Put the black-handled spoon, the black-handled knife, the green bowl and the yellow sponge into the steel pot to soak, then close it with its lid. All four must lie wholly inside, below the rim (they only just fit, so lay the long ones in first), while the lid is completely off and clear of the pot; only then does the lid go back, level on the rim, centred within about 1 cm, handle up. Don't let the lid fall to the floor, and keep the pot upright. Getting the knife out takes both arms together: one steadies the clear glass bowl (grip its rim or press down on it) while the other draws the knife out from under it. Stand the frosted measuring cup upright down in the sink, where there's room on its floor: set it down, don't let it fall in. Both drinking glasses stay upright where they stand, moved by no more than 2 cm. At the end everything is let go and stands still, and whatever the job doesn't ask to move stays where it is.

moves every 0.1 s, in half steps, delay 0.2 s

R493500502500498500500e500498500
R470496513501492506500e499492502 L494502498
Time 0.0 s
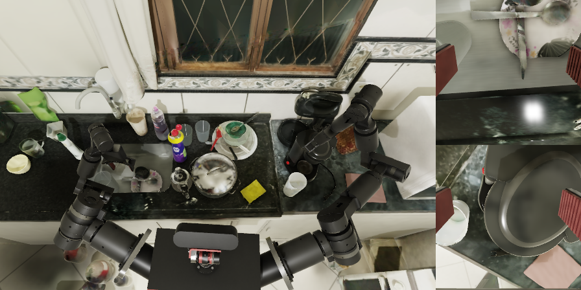C561 R607746388502597524578484561086e652720355 L387805379500600497600499493088e357777344

R446494522503486510500e497484500 L491502498
R423492530503482512500e496476502 L494502498
R407488535503478517500e496470502 L496500499
R394486536503476520500e496466499 L496500499
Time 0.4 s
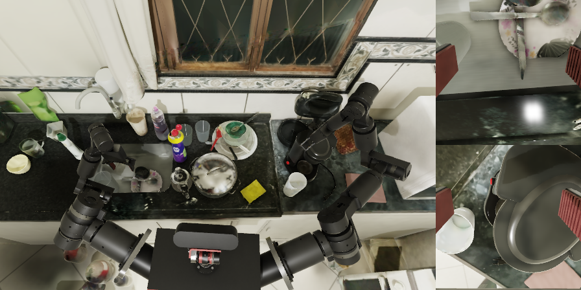C561 R597746391494597525573487568086e652718355 L387805379500600497600499493087e357777344

R389486535503478520500e497462498
R391484536505480521500e498460496
R395482537503482522500e500460493
R405482537503486522500e502462491
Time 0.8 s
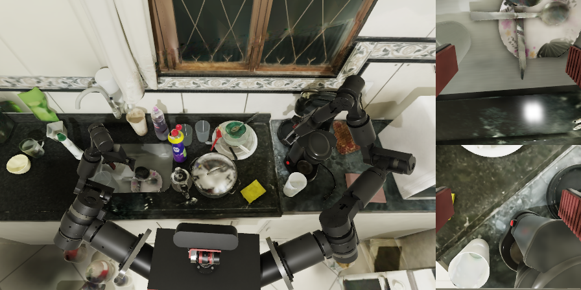C561 R577744398479595524562494578086e651712355 L387805379500600497600499493087e357777344

R420480538506492522500e503466490
R434480538507496518500e503470490
R449484535507496515500e502472491
R464486528506498512500e504480491
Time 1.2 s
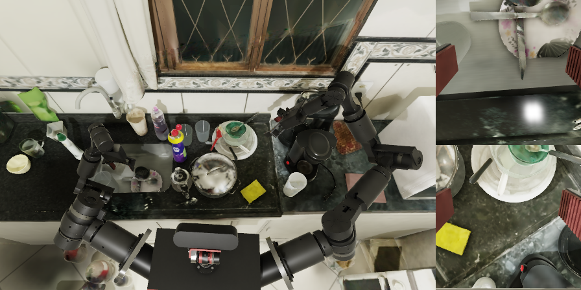C561 R557741406461589524554501584086e651704353 L387805379500600497600499493087e357777344

R481488519502500507500e502488494
R491492508e498494499
R496494505
R498496503
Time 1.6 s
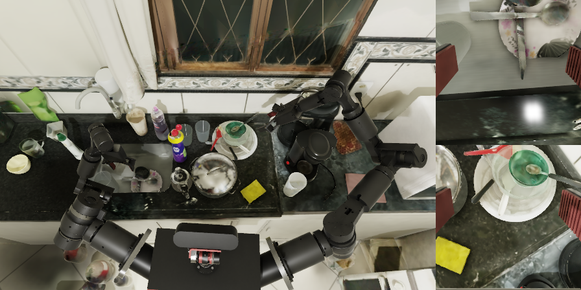C561 R553740409457587525553501585086e652701352 L387805379500600497600499493087e357777344

R496494505
R496494505
R498496503
hold
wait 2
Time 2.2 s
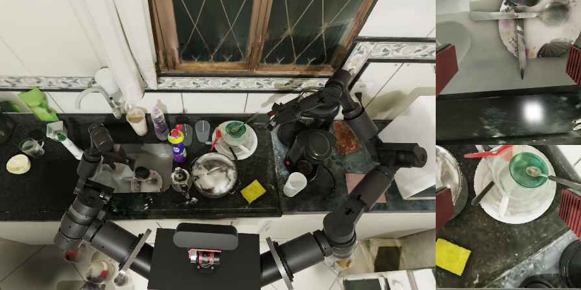C561 R552739410456586525553502585086e652701352 L387805379500600497600499493087e357777344

L506496505e502498504
L527484517506502499500e509488519
L555464530512502497500e515476536
L577446540516504495500e524462555
L596430546520506493500e532448568
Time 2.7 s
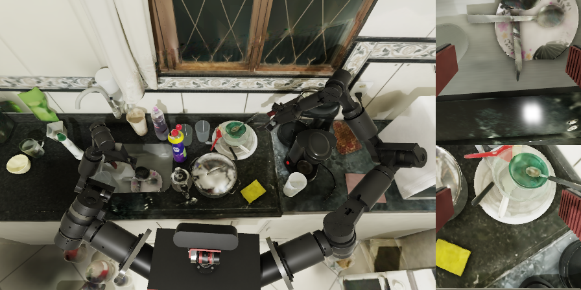C561 R552739410456586526553502585086e652701352 L392802382501600500600499494087e359774349

L608416542522506494500e537432575
L612406533524506495500e541416580
L612398523525504493500e543404576
L604398510524502495500e543394569
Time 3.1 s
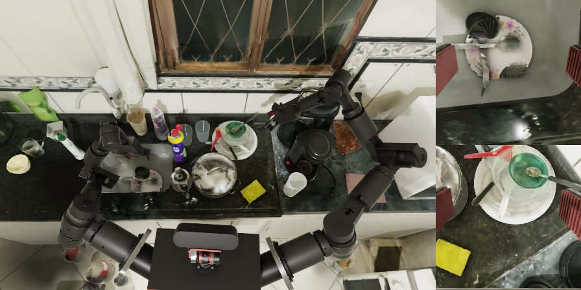C561 R552739410456586526553502585086e652701352 L411788389506599513600495492087e365763361

L594402497522498497500e542384561
L580410489521496498500e538378550
L562420484518494499500e531376538
L545428479517490500500e528378526
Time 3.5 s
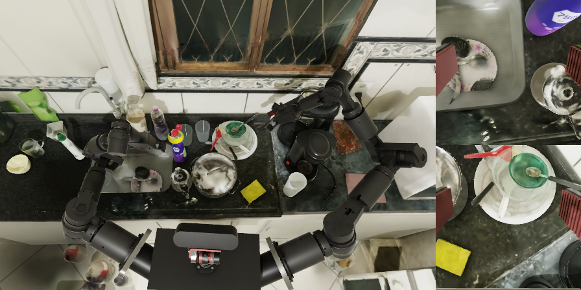C561 R552739410456586526553502585086e652701352 L432768389509596528600493494087e374741374

L531438478516486502500e524384515
L520450480514484501500e518396506
L510460483512486501500e513412500
L503468485510488500500e508428496
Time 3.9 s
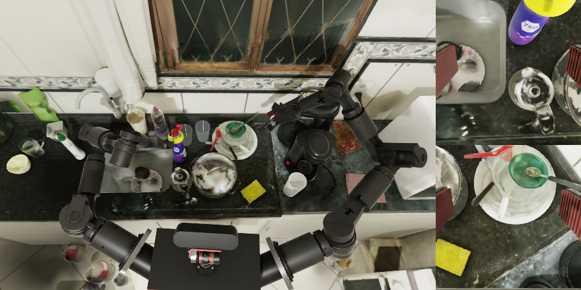C561 R552739410456586526553502585086e652701352 L442754384505591541600493505087e380715379

L500476490507490500500e504446495
L499486494504494501500e502468497
L501494498e501488498
hold
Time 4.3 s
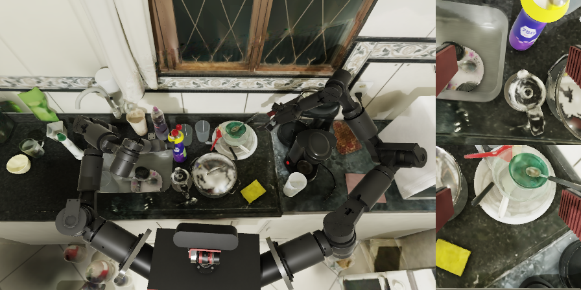C561 R552739410456586526553502585086e652701352 L442749382501589545599492513087e381703379

hold
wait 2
L510506500496500499500e500502500
L541522495486496495500e512502501
L581540495477492491500e526502502
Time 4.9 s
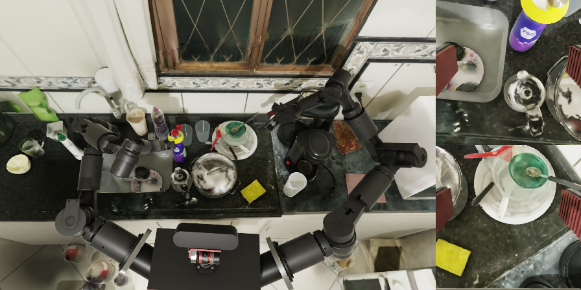C561 R552739410456586526553502585086e652701352 L443749381501589545599492513087e383702379

L616556501472488487500e540502503
L640570516472482484500e550504502
L652580540473478483500e557506500
L653584569478476479500e560508500
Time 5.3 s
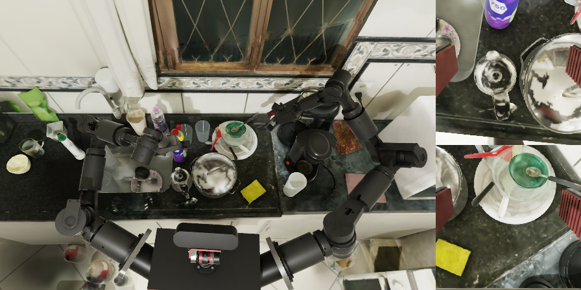C561 R552739410456586526553502585086e652701352 L462758382506595530597487522087e387702379

L645586597487472478500e560510497
L624580619497472480500e561510495
L598570630505474484500e556510494
L572556625508480486500e546510494
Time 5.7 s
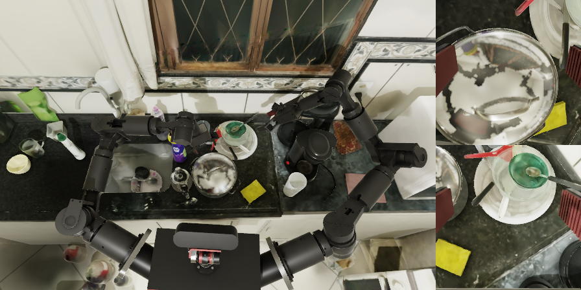C561 R552739410456586526553502585086e652701352 L497776401519596519586474544087e400704379

L548538600510486490500e534508495
L525520561506490495500e520506497
L508508523e508502499
L504500505
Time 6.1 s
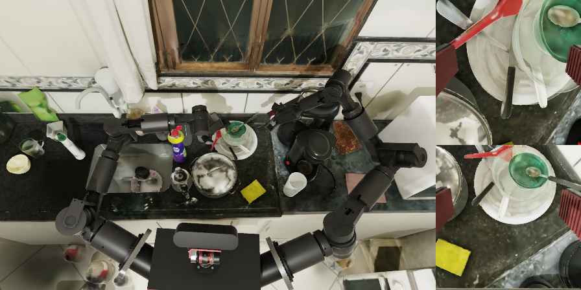C561 R552739410456586526553502585086e652701352 L508784421524593527578465551087e408706378

hold
hold
hold
R494506501497502500500e499502502
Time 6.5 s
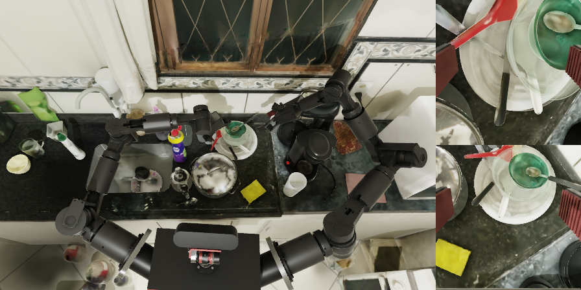C561 R552739410456586526553502585086e651701353 L508785423524593527578465552087e409706378

R477524501490508503500e487506510
R457550498480516503500e469510522
R441576496474522501500e452512532
R429594492470526497500e437510538
R425608487470528493500e426506540
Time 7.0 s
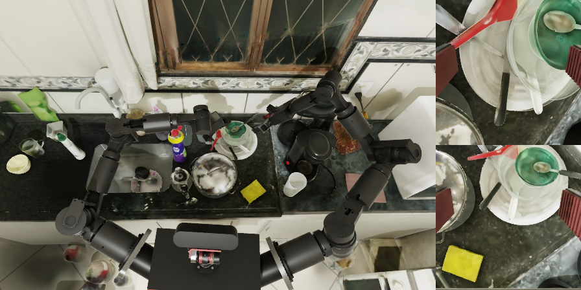C561 R546746410457588521561511579086e647702356 L508785423524593527578465552087e409706378

R427616484475530487500e417500538
R440616483479532482500e412494535
R453610486485530479500e411490529
R470596493492526477500e417486521
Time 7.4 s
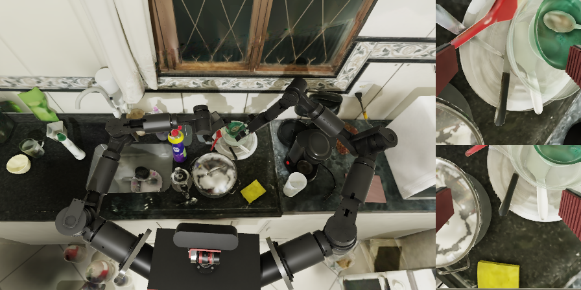C561 R530772407469594510581521554086e630703363 L508785423524593527578465552087e409706378

R483576500498522479500e428484514
R490554503502516484500e447486508
R495530504503508490500e468490503
R499512502e487496500
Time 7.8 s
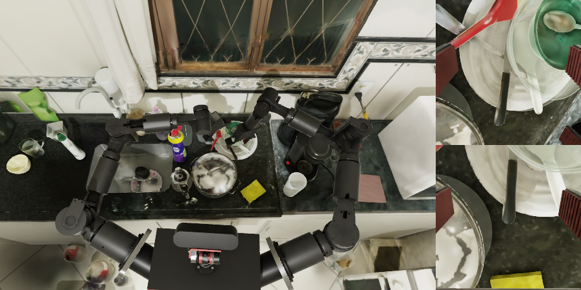C561 R526789406484598511592510538086e616701367 L508785423524593527578465552087e409706378

hold
hold
hold
hold
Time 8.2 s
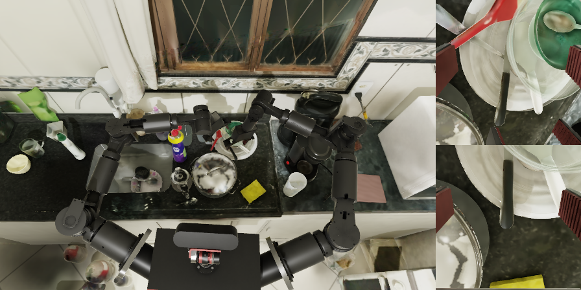C561 R526790407486598512593508536086e613700367 L508785423524593527578465552087e409706378

R499512502500500500495 L500512503501500498495
R499524502500500500495 L504522505503500500495
R497528500500500500492 L504526505502502501495
R499526502500500500492 L506524505502502501492
R499524502500498500492 L505522504502500501492
R500522500500498500492 L505518504502500501492
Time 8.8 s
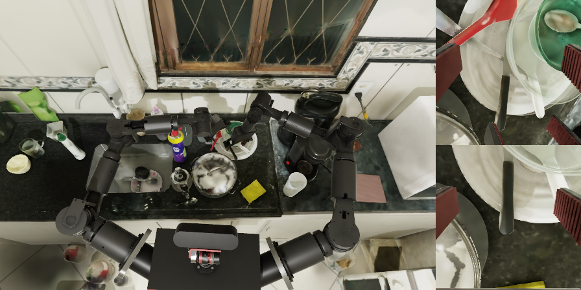C561 R525794408486598513593508537078e613701368 L509789424524593528578464551081e410708378

R500514500500500500492 L503512502502500501492
R498512499500500500492 L503512502500500500492
R497514500500500500492 L502514504500500500492
R499516502500500500492 L502514504500500500492
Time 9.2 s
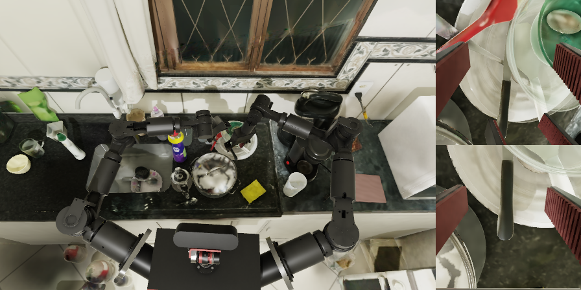C561 R525798408486598513592508537064e613703368 L510792425524593529579464550066e411709377

R497514500500500500492 L502514504500500500492
R499512502500500500492 L503512502500500500492
R499512502500500500492 L503510502500500500492
R499510502500500500492 L503510502500500500492
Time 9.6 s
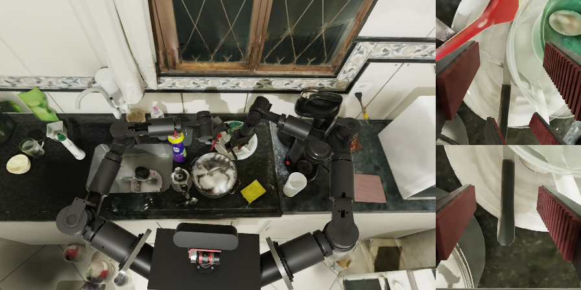C561 R525801408486598513592508537053e613705368 L511795425524593529578464550055e411711377

R499510502500500500492 L502510504500500500492
R499508502500500500492 L500508503500500500492
R498508499500500500492 L502506501500500500492
R500506500500500500492 L502506501500500500492
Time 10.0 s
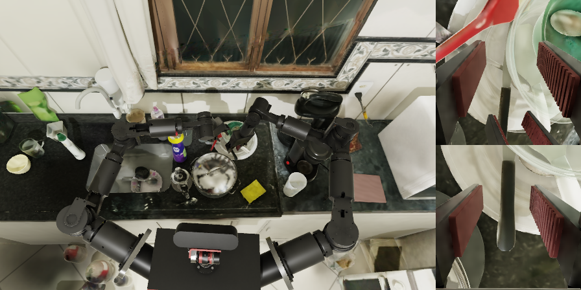C561 R524803408486598513593508537041e612706368 L511797426524593529578464550044e412712377

R500506500498500499494 L502506501500500500492
R499506502 L502506501500500500492
R497506500 L502504501500500500494
R500506500 L500504503
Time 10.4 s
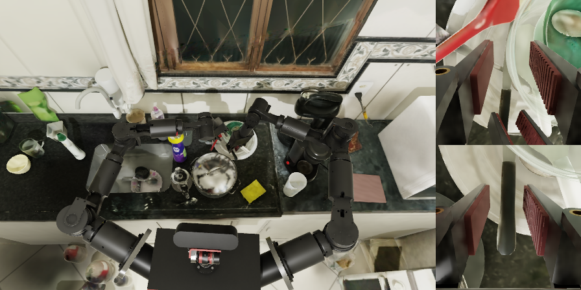C561 R524804409486598513593508537030e612706369 L512798426524593529578464550028e413712377

R500504500 L502504501
R500504500 L500506500
R500504500 L502506501
R500506500 L502506501
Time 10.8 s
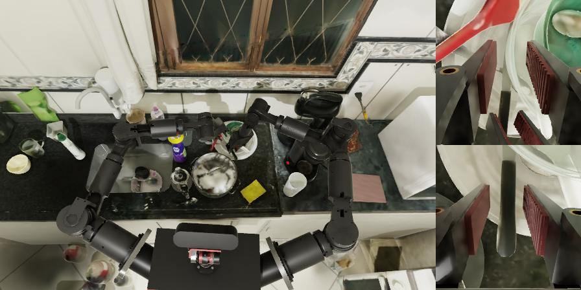C561 R524805409486598513593508537030e611707369 L512799427524593529578464550027e413713377

R499506502 L502504501
R499504502 L502504501
R500504500 L500504503
R500504500
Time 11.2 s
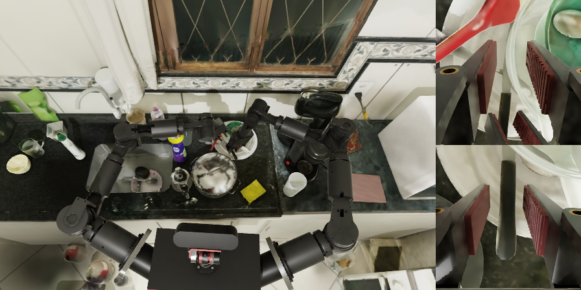C561 R524806409486598513593508537030e611707369 L512800427524593529578464550027e413713377

R500502500500500500495 L500502500500500500495
R500500500500500500495 L500500500500500500495
R500500500500500500492 L500500500500500500492
R500500500500500500492 L500500500500500500492
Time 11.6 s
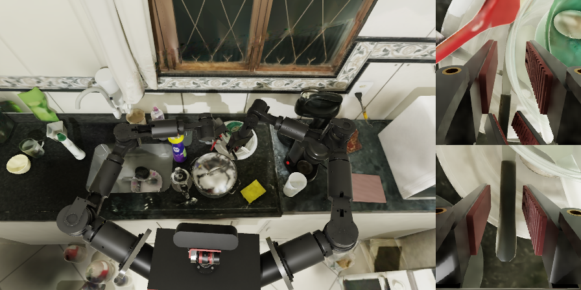C561 R524807409486598513593508537025e611708369 L512800427524593529578464550021e413714377

R500500500500500500492 L501500498500500500492
R500500500500500500492 L500500500500500500494
R500500500500500500493 L500500500500500500495
R498500499500500500494 L500500500500500500495
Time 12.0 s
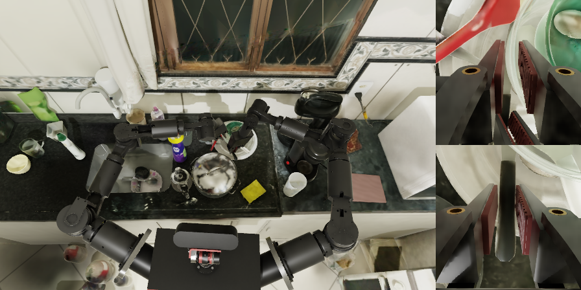C561 R524807409486598513593508537016e611708369 L512800427524593529578464550012e413714377

R500500500500500500495 L500500500500500500495
R500500500500500500495 L500500500500500500495
R500500500500500500506 L500500500500500500495
L500500500500500500506
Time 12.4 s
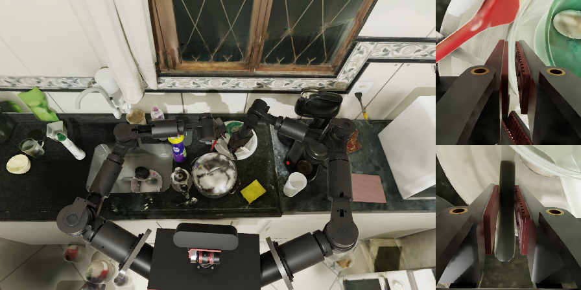C561 R524807409486598513593508537014e611708369 L512800427524592529578463551007e413714377

hold
hold
hold
R504494491
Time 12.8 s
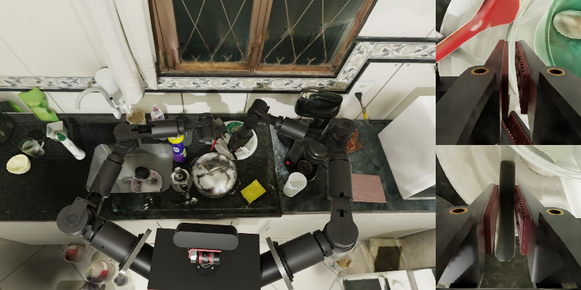C561 R524807409486598513593508537014e611707369 L512800427524592529578463551007e413714377

R509488482
R507488483
R510490483
R514492478
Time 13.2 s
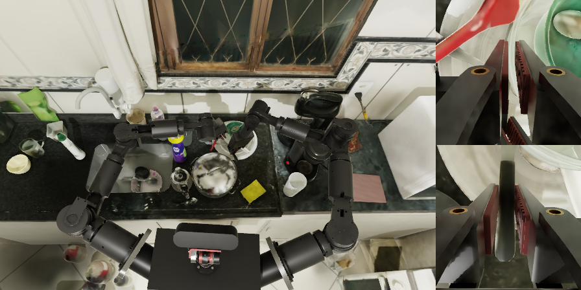C561 R525806406486598513593509537014e613707368 L512800427524592529578463551007e413714377

R515494476
R513494475
R515494476
R515494476
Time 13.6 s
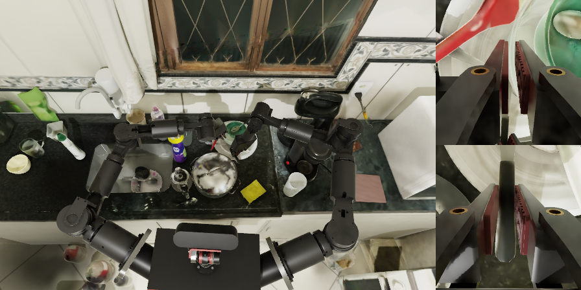C561 R528804401486598513593508537014e617705368 L512800427524592529578463551007e413714377

R515494476
R515492476
R509496484
R510496487
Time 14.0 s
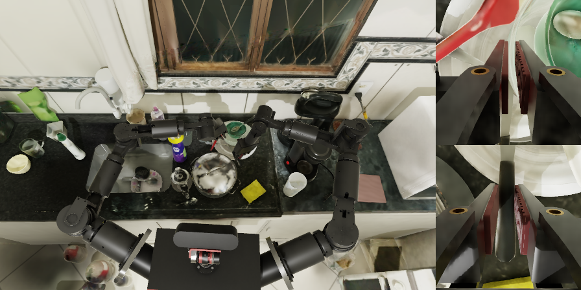C561 R531803397486598513593508537014e620703367 L512800427524592529578463551007e413714377

R514494481
R517492477
R517494477
R517494477
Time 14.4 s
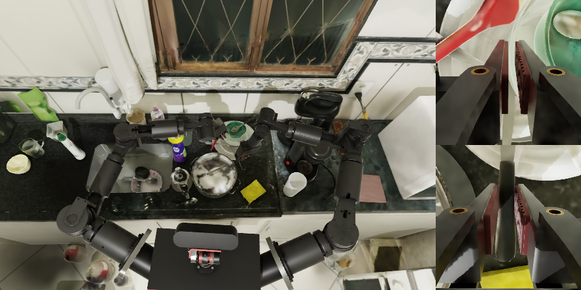C561 R533802393486598513593508537014e623702366 L512800427524592529578463551007e413714377

R517494477
R517494477
R517494477
R510496487
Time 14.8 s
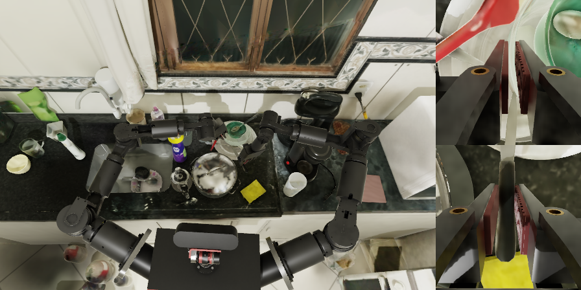C561 R537801388487598513593508537014e627700364 L512800427524592529578463551007e413714377

R509490492
R514482488
R515478486
R515480486
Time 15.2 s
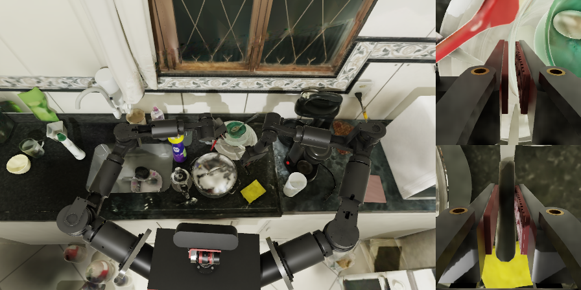C561 R539799385486598513593508537014e630698362 L512800427524592530578463551007e413714377

R510488493
R510484497 L500500500500500500518
R511478496 L500500500500500500518
R512474497 L500500500500500500514
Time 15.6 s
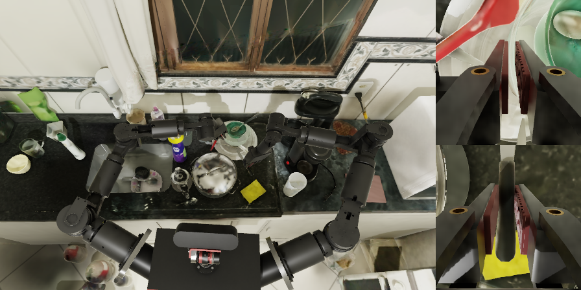C561 R542796383487598512593508537014e633696361 L512800427524592530578463550010e413714377

R510478497
R510478500 L498490496
R510474500 L495478494
R509472502 L493474492
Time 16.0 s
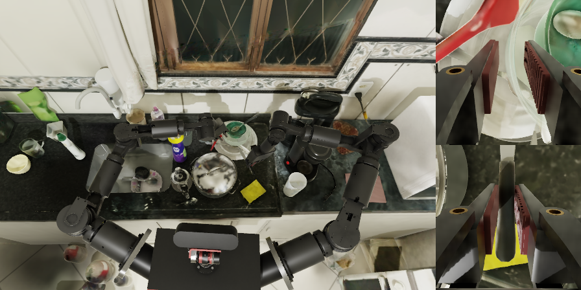C561 R545791382487598512593508537014e636693359 L512800427524593529579464550023e413713377

R509472502e511478488 L493474492
R509472502e510478487 L495474494500500500535
R508472503 L495474496500500500535
R508472503 L498474496500500500525
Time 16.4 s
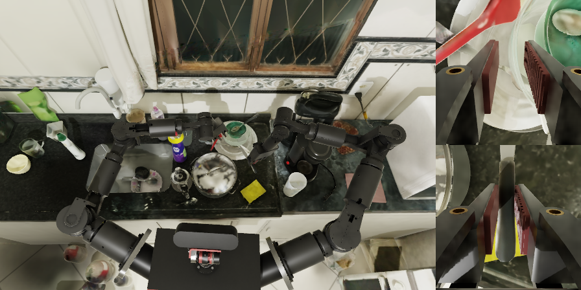C561 R546785382486598513592508537014e637690357 L511795425523593529579464550034e412711377

R508472503 L498474496500500500506
R506470502 L498474496
R506470502 L497474498
R506472502 L497474498
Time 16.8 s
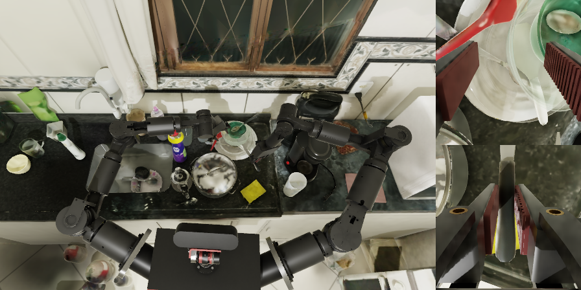C561 R548781383487598512593508537014e639688356 L510791424523593529579464550058e411709377

R503484502 L498486499
R500496503 L500496500
hold
hold
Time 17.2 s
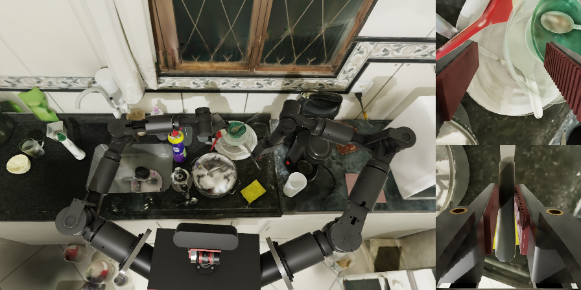C561 R549776383487598513593508537014e639687355 L510787424523593530579464550058e411706377

hold
L501498496500502500500e500498500
L504494481502514504500e497496500
L504488461502528507500e492492501
L504482444506540509500e484488501
L503478432507552510500e480484503
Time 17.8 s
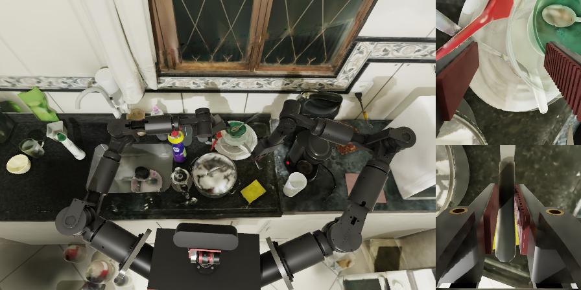C561 R549776383487598513593508537014e639687355 L510786420524593528585466540058e409706377

L499474420509560512500e479482502
L494472414512564514500e476482502
L489472407515568513500e474480501
L483474405515570513500e473480500
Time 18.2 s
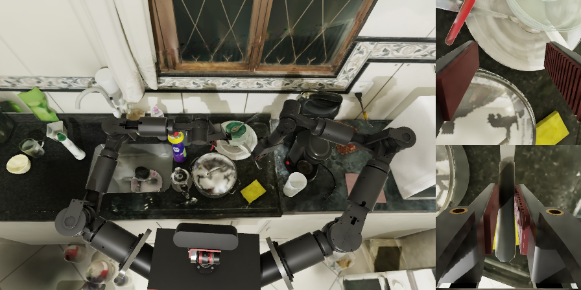C561 R549776383487598513593508537014e639687355 L510781403526594523596474496058e406702378

L475474409515570513500e473480500
L472476417515566513500e474482498
L470482426516562512500e478484499
L469486435514554511500e478486499
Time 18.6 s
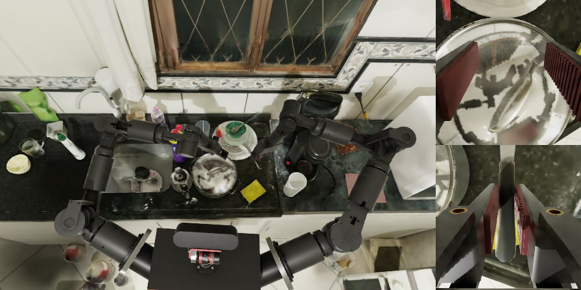C561 R549776383487598513593508537014e639687355 L505776383528594520582487444058e401698378

L471488449513544510500e483488500
L479492465510532507500e487490498
L487496480505518504500e491494498
L495498494502506501500e496498499
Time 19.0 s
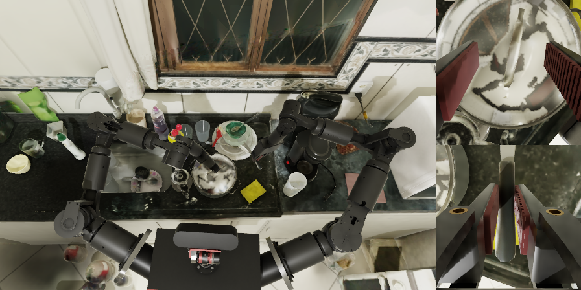C561 R549776383487598513593508537014e639687355 L499774372528594519559499419058e397696378

hold
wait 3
L502510501500508500491
L505522504500514500491
L505528506500514500482
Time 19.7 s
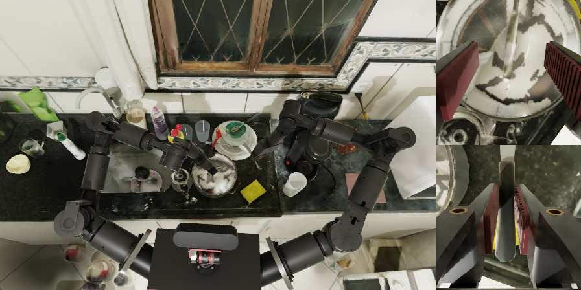C561 R549776383487598513593508537014e639687355 L499774371528594519555500417057e396696378

L505528506500514500487
L502524504500510500491
L505524504
L506526505
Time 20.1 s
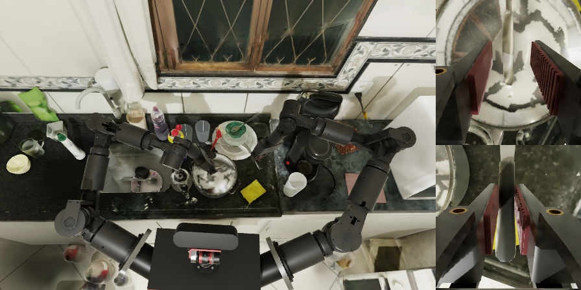C561 R549776383487598513593508537014e639687355 L500778372530594516545500411034e395699378

L508526503e505526504
L508522503e505526504
L504516501
L503504500498500499491
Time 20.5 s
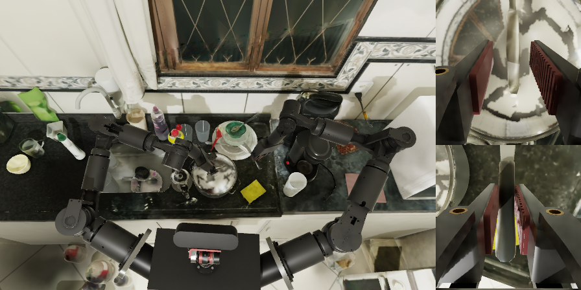C561 R549776383487598513593508537014e639687355 L501784373530594516545500411033e395703379

L500500500500500500491
L500500500500500500482
L500500500500500500485
L500502500500500500487
